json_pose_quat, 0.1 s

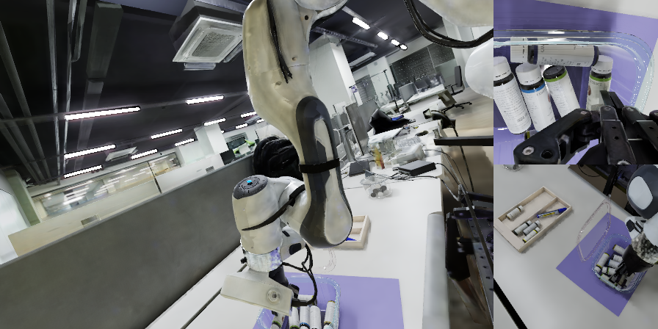R 525 180 49, 33 -7 -94, 92 27 29, 0. Camera 138 466 434, 71 -70 -6, -67 -64 -38
{"arm": {"position": [0.525, 0.180, 0.049], "rotation": [0.153, 0.599, 0.783, 0.071], "gripper": 0.000}}

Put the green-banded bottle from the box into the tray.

{"arm": {"position": [0.530, 0.183, 0.039], "rotation": [0.153, 0.599, 0.782, 0.079]}}
